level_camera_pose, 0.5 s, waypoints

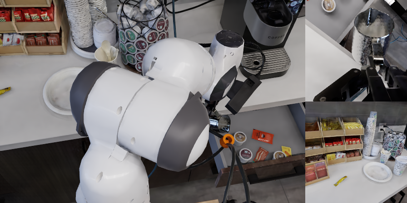R 190 962 606, 0 100 2, -64 2 -77, 15. Camera 1107, 0 83 55, 100 0 0
R547741402500600502436502423015

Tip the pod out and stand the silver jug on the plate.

R528736401510599495451501413000
